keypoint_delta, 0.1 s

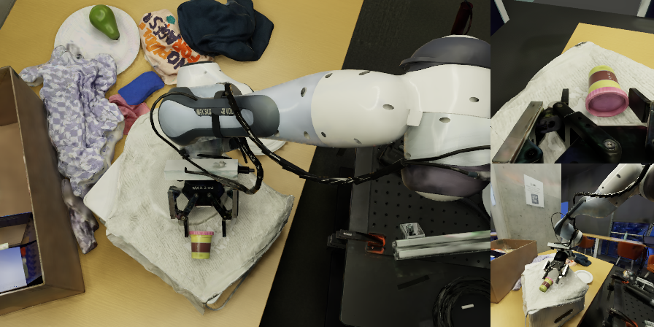R -85 1089 184, 2 54 -84, -100 3 0, 73. Camera 1274, 0 96 29, 100 0 0

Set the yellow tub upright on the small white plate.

R490509500499501499490497501
